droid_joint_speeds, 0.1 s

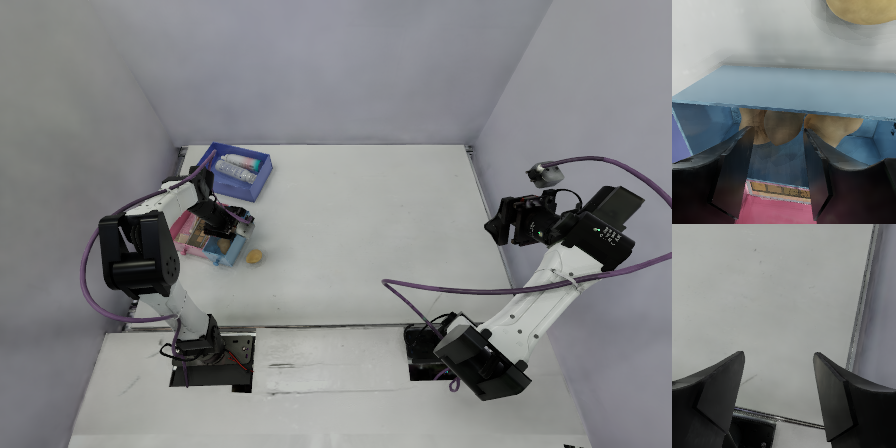R joints -49 59 78 -73 -45 -45, 209 -391 300, 80 16 -57, 19 -98 1, 61. L joints 5 103 71 -56 19 114, 345 305 58, 6 -34 -94, -93 32 -18, 43. Camera -125 2 855, 52 -3 -86, -3 -100 2

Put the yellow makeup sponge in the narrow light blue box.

[0.00, 0.00, 0.00, 0.00, 0.00, 0.00, 0.29, 0.00, -0.03, 0.06, -0.10, 0.00, 0.01, 0.50]
